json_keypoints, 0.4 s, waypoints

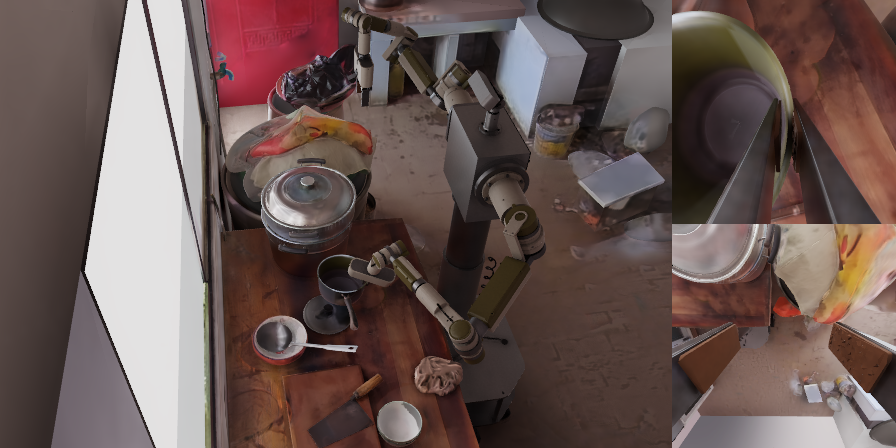R 307 -477 560, 0 0 -100, 1 -100 0, 84. L 394 113 194, 1 -48 -88, -91 37 -21, 6. Camera 735 1571 1932, -11 -71 -70, -99 16 0
{"right": {"points": [306.4, -477.1, 679.9, 305.8, -424.9, 560.0, 307.3, -528.9, 559.8]}, "left": {"points": [393.4, 170.8, 299.2, 382.4, 117.8, 191.3, 406.2, 108.2, 196.8]}}

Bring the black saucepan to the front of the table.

{"left": {"points": [305.2, 143.2, 217.3, 282.5, 90.6, 111.4, 299.9, 81.1, 114.3]}}
